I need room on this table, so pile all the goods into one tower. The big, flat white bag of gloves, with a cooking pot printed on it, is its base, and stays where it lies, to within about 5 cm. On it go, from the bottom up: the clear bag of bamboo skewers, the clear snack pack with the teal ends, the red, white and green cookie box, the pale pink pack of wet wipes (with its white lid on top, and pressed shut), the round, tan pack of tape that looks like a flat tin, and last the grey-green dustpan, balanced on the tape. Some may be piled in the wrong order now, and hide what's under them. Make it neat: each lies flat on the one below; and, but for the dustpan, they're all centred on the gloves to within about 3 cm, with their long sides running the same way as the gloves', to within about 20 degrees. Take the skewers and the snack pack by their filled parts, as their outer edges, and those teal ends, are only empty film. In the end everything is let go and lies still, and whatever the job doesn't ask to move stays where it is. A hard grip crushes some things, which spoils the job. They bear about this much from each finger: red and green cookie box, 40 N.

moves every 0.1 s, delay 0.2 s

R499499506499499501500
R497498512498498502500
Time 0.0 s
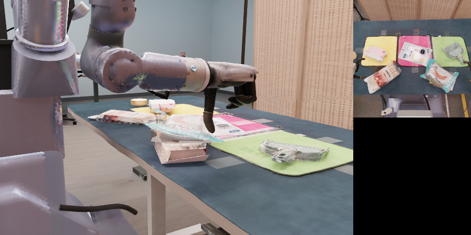C512 R527531414490577564565457562103e483453354 L448529564561574473576454545103e368457556

R495496524497497504500
R493495531496496506500
R492493537496495507500
R493494536495494506500
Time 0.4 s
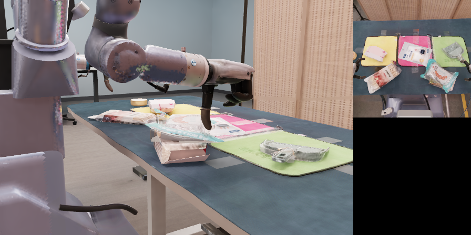C512 R526531420486579560565462566103e485450356 L448529564561574473576454545103e368457556

R492494537495494506500
R492494537495495506500
R489494537496495506500
R488495537496495506500
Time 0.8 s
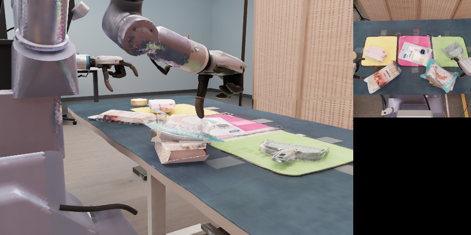C512 R523529434475582552563473573103e492443361 L448529564561574473576454545103e368457556

R486498535496496506500
R484499535497496505500
R481501535498497505500
R480501535498497505500
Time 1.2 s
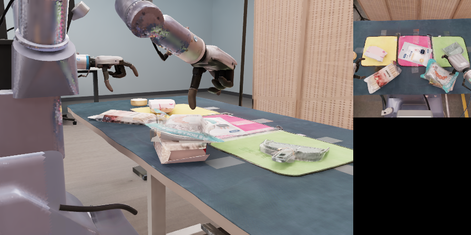C512 R518528448466583545560482578103e498440370 L448529564561574473576454545103e368457556

R480501535498497505500
R481501535498496504500
R480501535498496504500
R480501535497497504500
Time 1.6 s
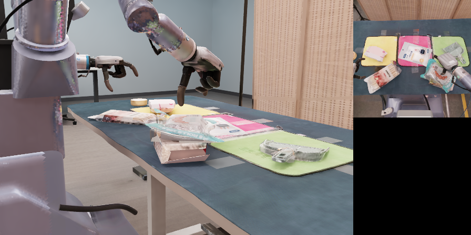C512 R511529460459582539557490581103e503442380 L448529564561574473576454545103e368457556

R480501535497497504500
R480501535498496504500
R481502534498496504500
R481502533497497504500
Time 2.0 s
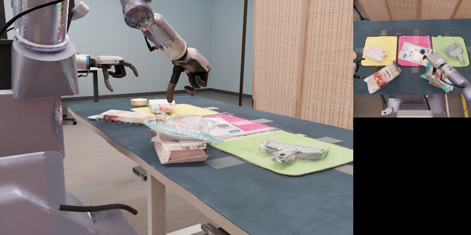C512 R503530473453582534554496584103e507443395 L448529564561574473576454545103e368457556

R480503533497497504500
R479503533498497503500
R478505531498497502500
R477505530498497502500
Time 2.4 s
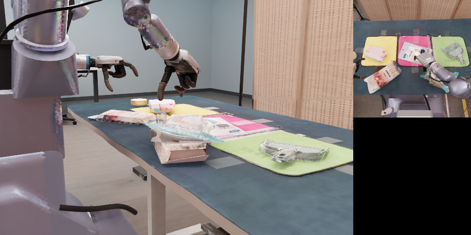C512 R496532486448580528551503586103e508443409 L448529564561574473576454545103e368457556

R477506530499498503500
R477506531499498503500
R476506530498498502500
R476506530498498502500
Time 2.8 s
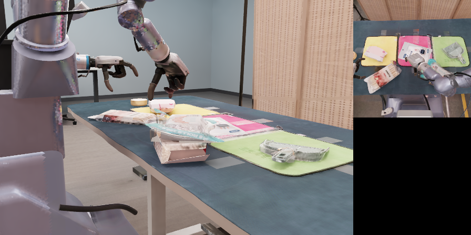C512 R488534497444579525548507587103e505445423 L448529564561574473576454545103e368457556

R476506530498498502500
R477506530498498503500
R476506530499497503500
R476506529499498503500
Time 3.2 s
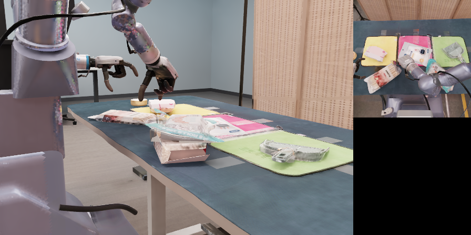C512 R479537509441578521546511588103e499447435 L448529564561574473576454545103e368457556

R475507529498498503500
R475506530498498502500
R476506530498498502500
R476506529498498503500
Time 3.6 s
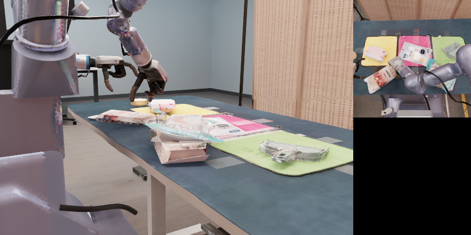C512 R470540520438577517543515589103e492449445 L448529564561574473576454545103e368457556

R484503518
R486503515500499502500
R487504517499499501500
R484503518499498502500
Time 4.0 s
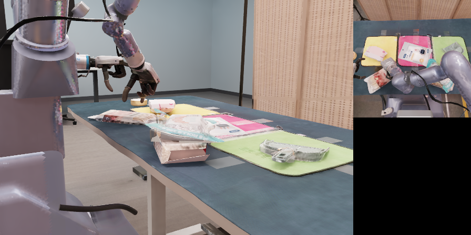C512 R463542529436575514540518590103e485450452 L448529564561574473576454545103e368457556

R489501511
R492502509
R492502509
R491502509499499501500
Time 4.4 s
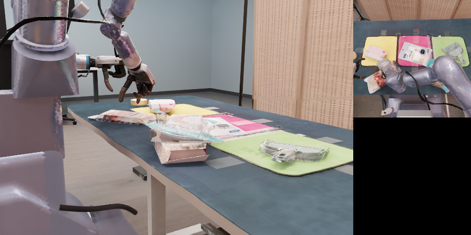C512 R459543535435575512539519590103e479451456 L448529564561574473576454545103e368457556

R493501507
R494500507
R493501506
R494501506500500501500
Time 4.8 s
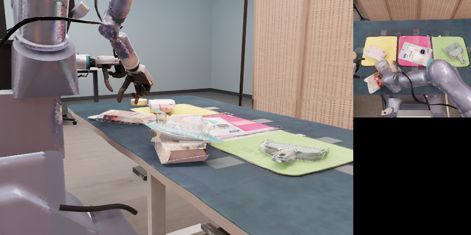C512 R457544538434575511538520590103e476452458 L448529564561574473576454545103e368457556

R494501506
R496500504
R497500502e497496503
Re498495502
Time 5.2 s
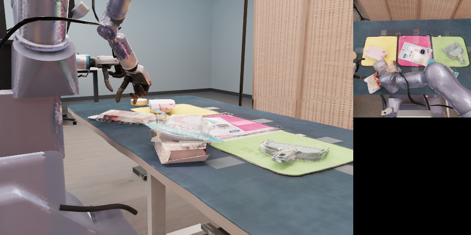C512 R455544540434574511538520590103e473452459 L448529564561574473576454545103e368457556

hold
hold
hold
hold
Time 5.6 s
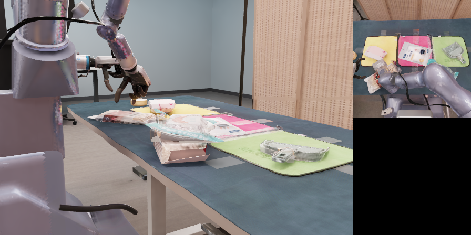C512 R454545540434574511538521590103e472452460 L448529564561574473576454545103e368457556

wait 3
R501505500500499501500
R501510500
R502517499
R500520500
R499519497
R498515495
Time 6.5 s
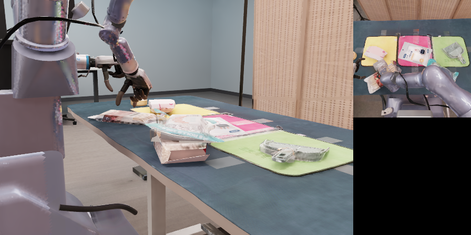C512 R455547541433573511537521591103e472454460 L448529564561574473576454545103e368457556

R497509491e498501501
R496505489e501496501
R495503488
R496502489501499498500
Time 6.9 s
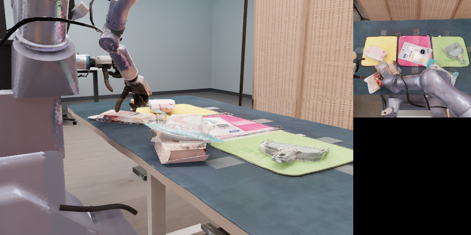C512 R454553539432573511538521590103e471457459 L448529564561574473576454545103e368457556

R498504492505500497500
R499505495508500496500
R499508495509499495500
R498508496509499495500
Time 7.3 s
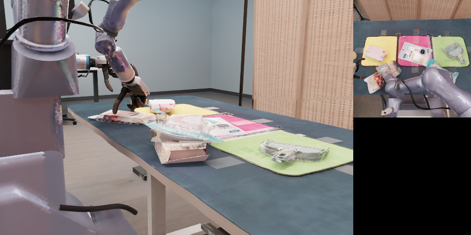C512 R453554536434574515538515591103e472458458 L448529564561574473576454545103e368457556

R498507496507499496500e495511498
R498505497505499497500e494506500
R499503498503499497500
R498502498
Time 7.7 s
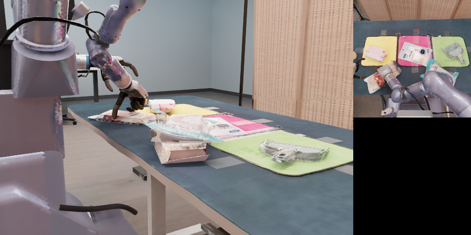C512 R453556535438575524539502592103e472464456 L448529564561574473576454545103e368457556

R499501499500500500460
R499501499500500500460
R498501499499500501460
R498501499499500501460
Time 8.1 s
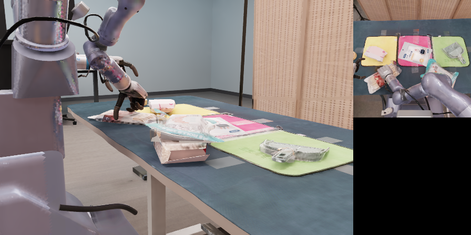C512 R453556535439575525538500592093e471465456 L448529564561574473576454545103e368457556

R499501499500500500460
R499498499
R499495499
R500486500
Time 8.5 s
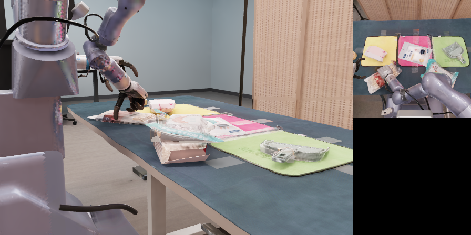C512 R452556535439575525538500592093e471465456 L448529564561574473576454545103e368457556

R501478502
R502478504
R501484503e502482505
R501491502e499487505
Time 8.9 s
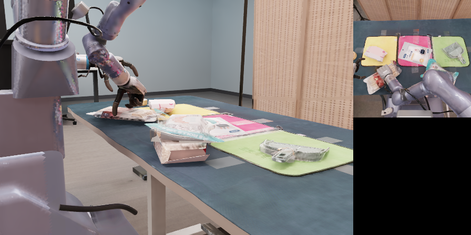C512 R452552534439576524538501592093e473461457 L448529564561574473576454545103e368457556

R502495501
R502498501
R502498502
R502498502
